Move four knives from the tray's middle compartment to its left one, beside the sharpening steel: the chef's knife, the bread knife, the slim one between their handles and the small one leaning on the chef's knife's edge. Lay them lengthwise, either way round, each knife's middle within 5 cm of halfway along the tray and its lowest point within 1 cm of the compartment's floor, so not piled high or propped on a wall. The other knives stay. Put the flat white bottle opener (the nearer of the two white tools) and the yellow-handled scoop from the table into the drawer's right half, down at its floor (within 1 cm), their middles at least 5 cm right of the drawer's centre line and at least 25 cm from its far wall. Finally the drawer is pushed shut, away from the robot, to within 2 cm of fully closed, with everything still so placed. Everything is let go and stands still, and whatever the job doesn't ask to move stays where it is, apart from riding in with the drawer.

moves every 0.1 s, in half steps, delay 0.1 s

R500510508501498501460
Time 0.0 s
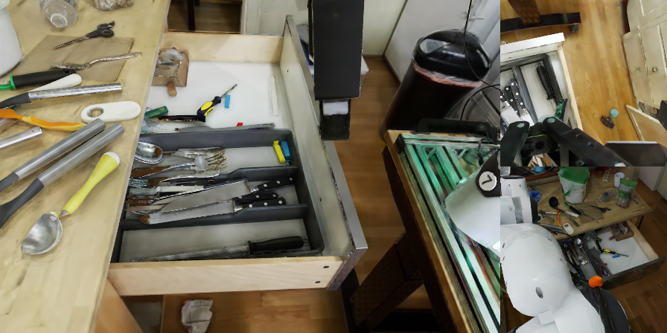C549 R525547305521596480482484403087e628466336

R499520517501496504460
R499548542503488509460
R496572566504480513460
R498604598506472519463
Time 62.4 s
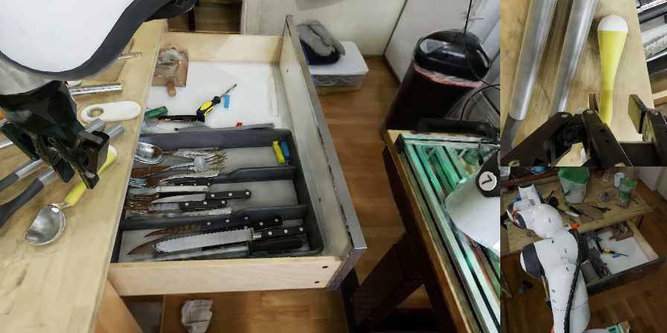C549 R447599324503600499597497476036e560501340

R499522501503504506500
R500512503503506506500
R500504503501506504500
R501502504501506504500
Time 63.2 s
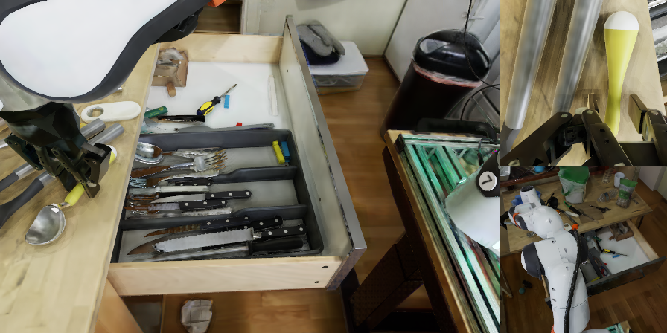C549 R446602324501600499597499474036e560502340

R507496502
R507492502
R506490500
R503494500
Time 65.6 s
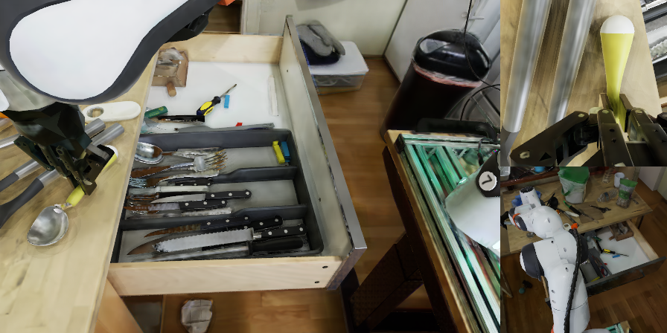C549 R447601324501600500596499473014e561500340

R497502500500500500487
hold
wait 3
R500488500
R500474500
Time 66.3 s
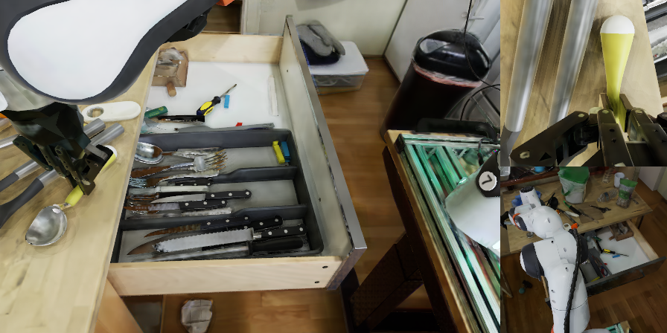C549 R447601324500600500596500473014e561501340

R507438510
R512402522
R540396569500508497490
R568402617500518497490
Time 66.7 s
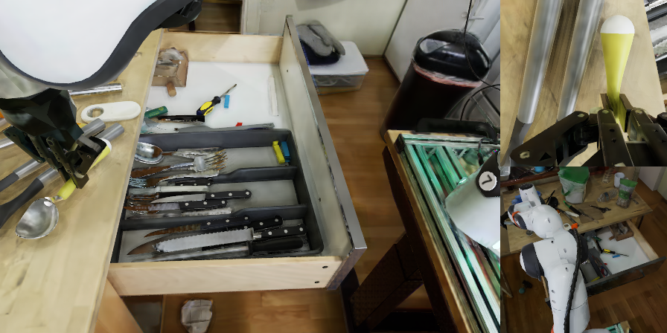C549 R446593328499600500596501471014e563498342

R594432659499526496490
R613460679500530494490
R623480681500530494490
R623490672500530497490
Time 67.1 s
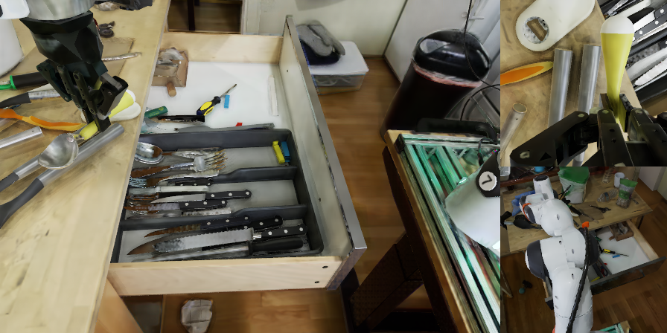C549 R456588355501600500589499454014e571490348

R622492665500528500490
R621490661500528500490
R619488660500528500490
R617486657499528501490
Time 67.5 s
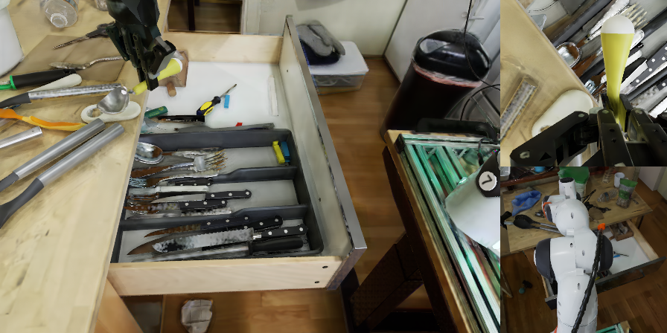C549 R469589383502600500579499439014e578485355

R611490656500528503490
R608496656500530503490
R600508656499530501490
R593518654499528501490
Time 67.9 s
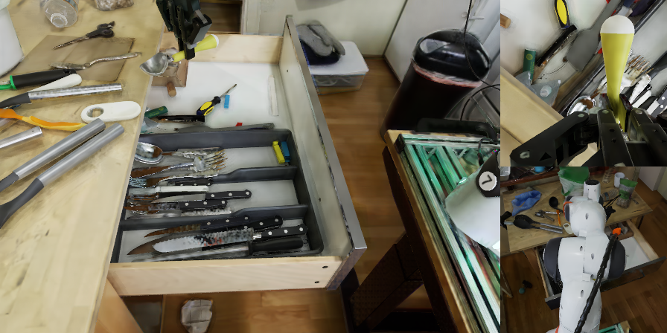C549 R482590410501600500567499426014e583484361

R580534655499528501490
R566550655499528501490
R550568656499530501490
R536580658499530501490
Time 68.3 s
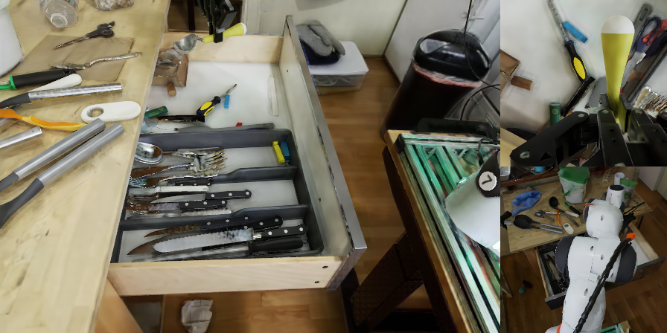C549 R492596431501600500555500417014e583487368

R523592659497530503490
R516598660497530503490
R512604659499530501490
R508608657499532501490
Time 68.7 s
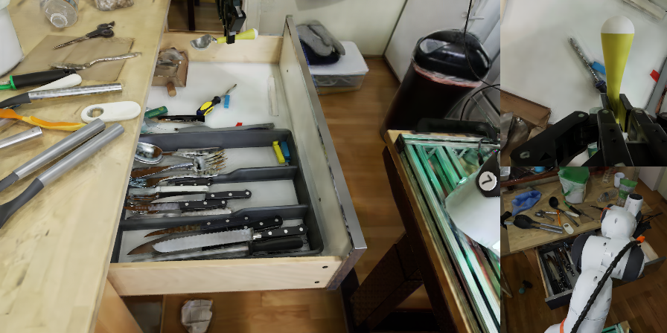C549 R498610455501600500541499409014e578499379

R504614642499524501490
R502618625499516501490
R497622588499510501490
R494624555
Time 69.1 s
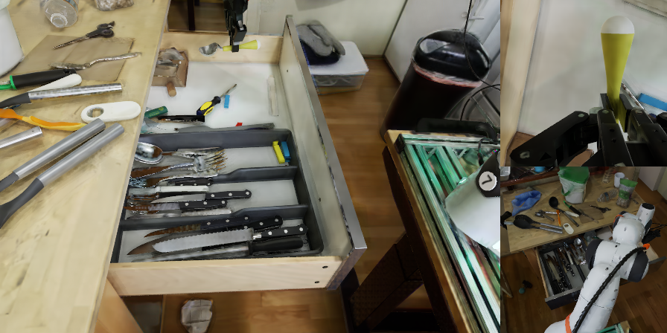C549 R500632474501600500531499405014e573518390

R490606531
R488586519
R490558515
R491538514
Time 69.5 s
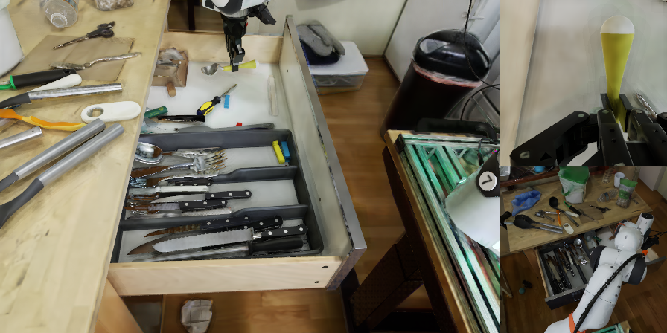C549 R500646475502600500531499405014e571530394

R494524514
R495518513
R497508511
R498504510
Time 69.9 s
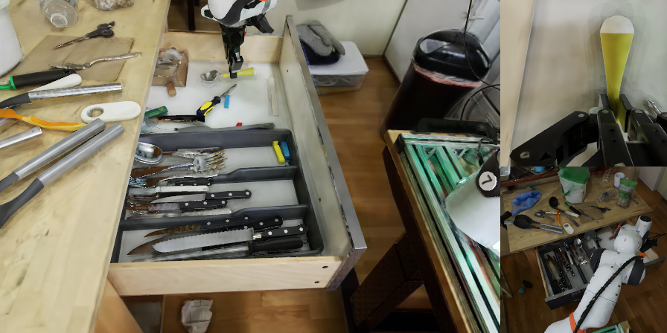C549 R499650476502600500532500405014e570534394

R501502510
R503502509
R504502507
R504502507
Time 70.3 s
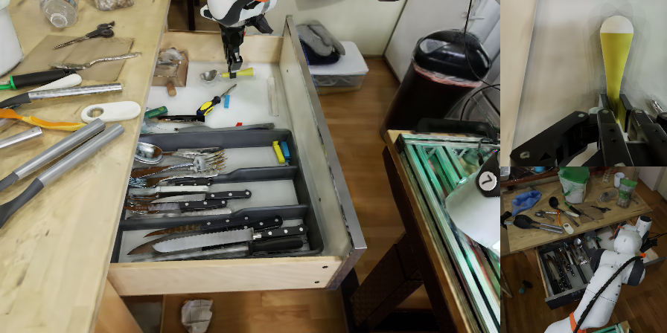C549 R498650476501600500531500405014e570535395

R504502507
R503502506
hold
hold
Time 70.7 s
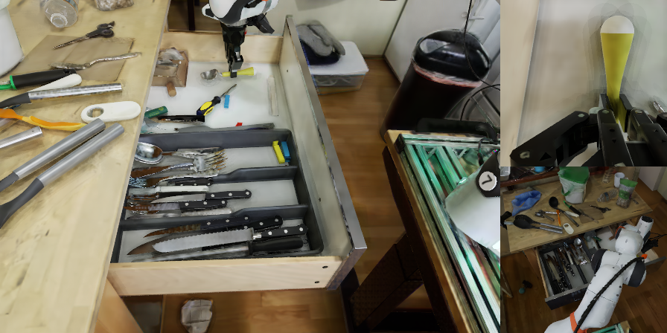C549 R499650477500600499530499405013e571535395

hold
hold
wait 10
R500502497500498500523
R500502497500498500523
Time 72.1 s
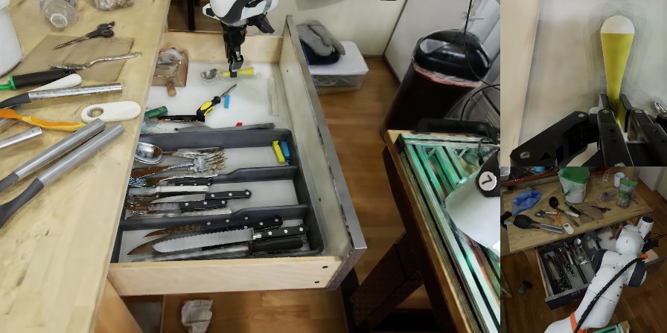C549 R499650477500600499530499405013e571535395

R500502497500498500523
R501496501500500500515
R503490506501500499506
R504490507
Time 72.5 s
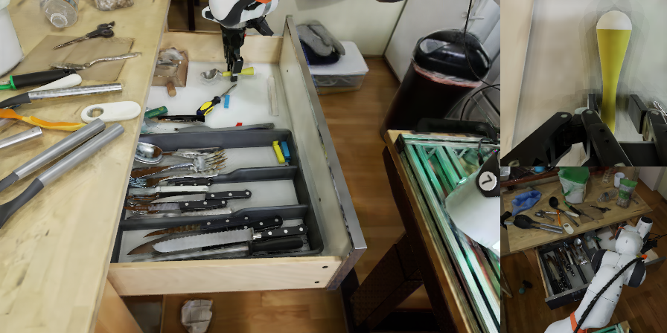C549 R498652476500600499531499405037e571536395

R504490507
R505490506
R507492504
R507494502
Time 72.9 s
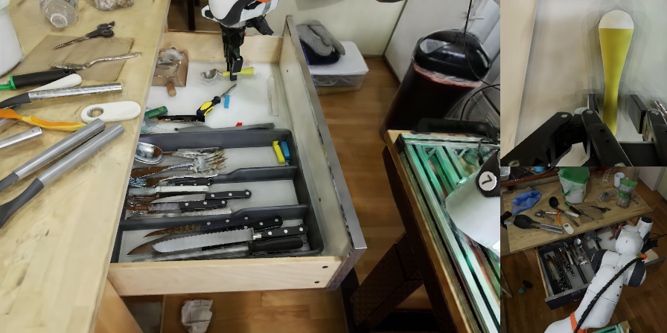C549 R498651477500600499531500405037e571536395

R506494500
R504496499
R503482497
R503468497
R503430494499500499526
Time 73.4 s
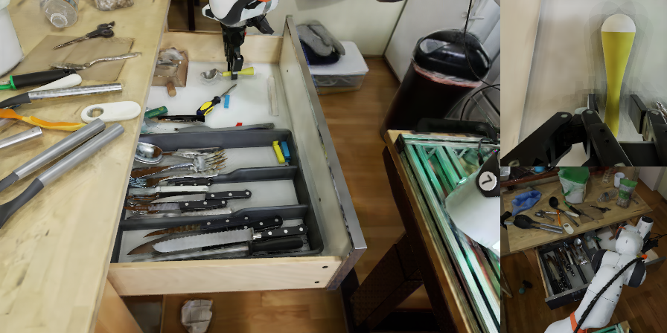C549 R498649478499600500531500405037e571534395

R504398493497500497526
R504362466497502497524
R502338438497502497515
R495350387496504496506
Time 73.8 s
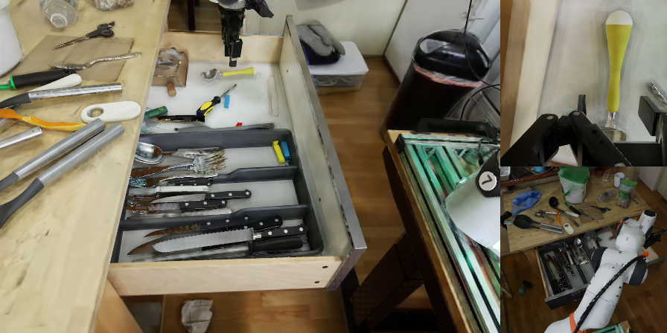C549 R496633478498600501531501405063e572525392

R490368343496506496500
R489394310496508493500
R490414296496508493500
R493422296499508493500
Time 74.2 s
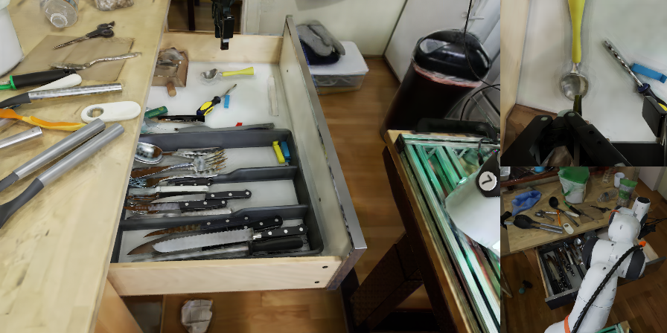C549 R489614457499600499531499405063e573507382

R494424303500508497500
R494422309501508499500
R492420313501508499500
R483426316503508500500
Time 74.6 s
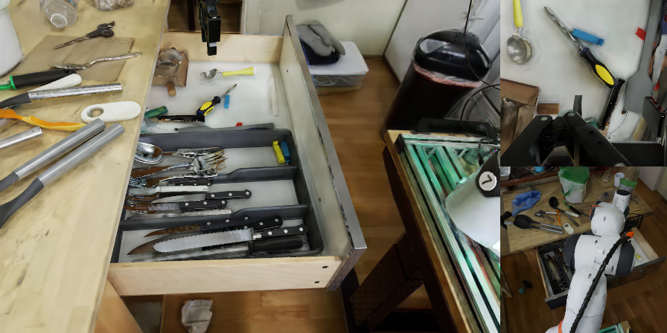C549 R483602429500600498529498404063e576493368

R475432315503508500500
R458446317501508499500
R447458320500508497500
R428478329500508497500
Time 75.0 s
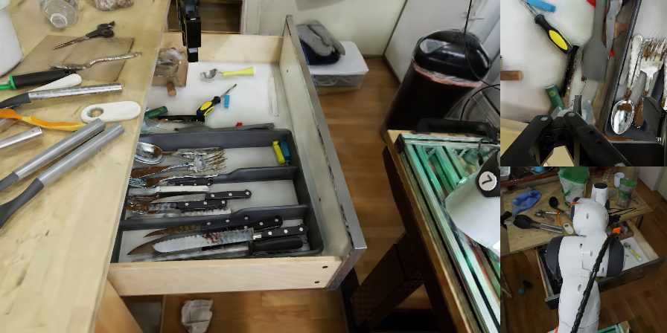C549 R475592401499600499528499404063e578486358

R413494340500510497500
R405506367502508496500
R399518389502508496500
R415526426502508496500
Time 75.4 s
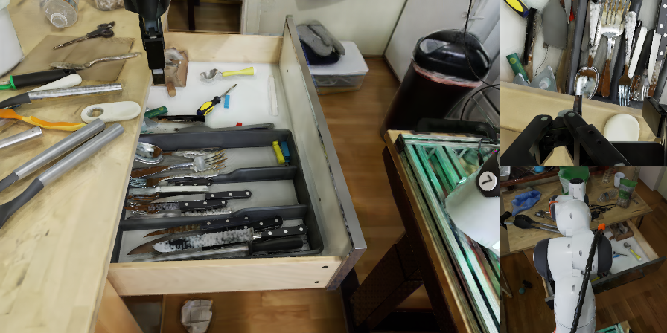C549 R461590376498600499526499404063e574488351

R432530454502508496500
R457524480502506496500
R473516495502506496500
R484510498500506497500
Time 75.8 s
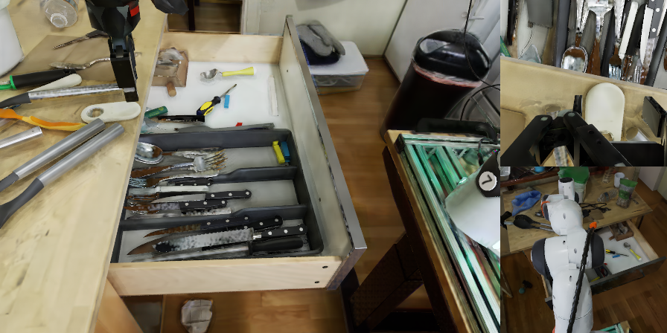C549 R455592372499600499526500403063e569492350

R490506498500506497500
R494506497
R496506496
R494506497
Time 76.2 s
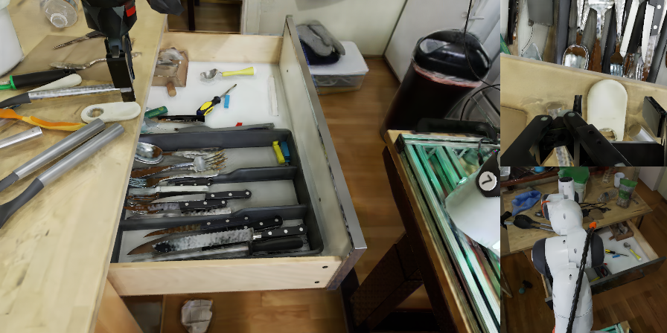C549 R454592372499600499524500403063e568493350

R496506496
R497504497
hold
hold
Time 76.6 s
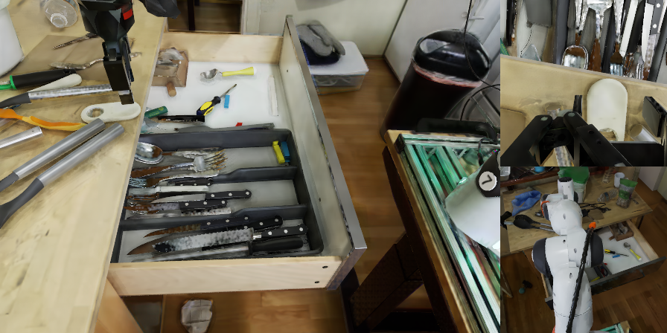C549 R454593372500600500523499403063e567494350

hold
hold
hold
hold
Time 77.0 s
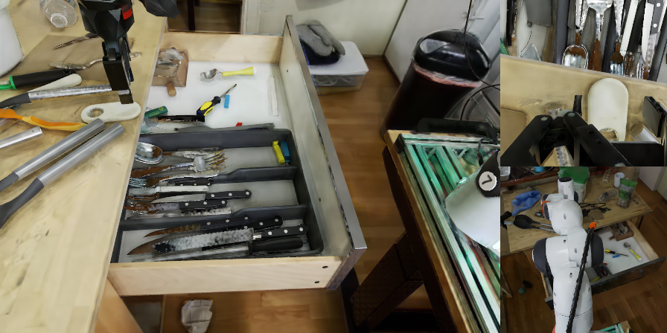C549 R454593372500600499523499403063e567495350

hold
R503510497500496500500
R503520497
R504536496500494500500
R504550499500492500500
R501552499500492500500
R499548501500492503500
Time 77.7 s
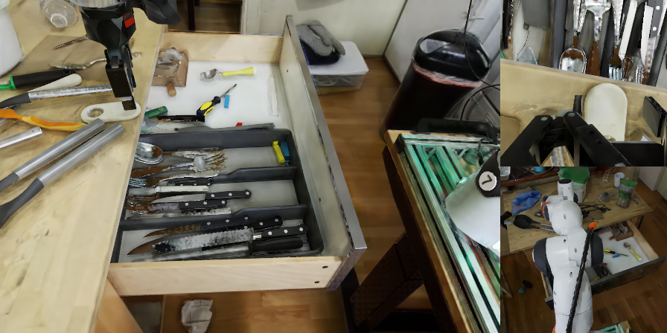C549 R455598371502600499524499403063e566496350

R490540501500494506500
R486532500500494506500
R479522498500494506500
R475514496500494506500
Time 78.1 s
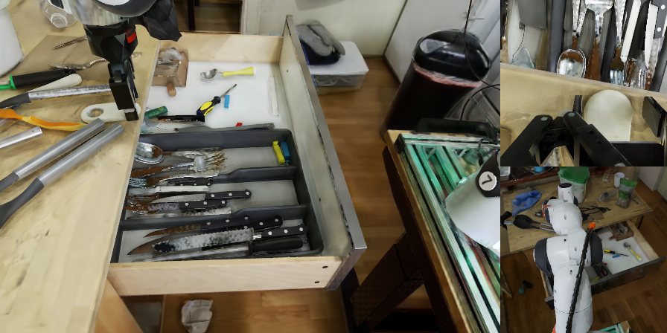C549 R454603371502600499524499403063e564498351

R468508498501494504500
R465504497501494504500
R470506498
R480506499
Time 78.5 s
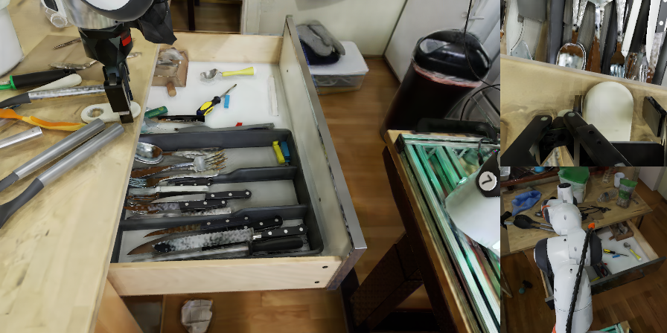C549 R451603370501600499525499403063e563499351

R487506501
R492504500
R494504500
R494504500
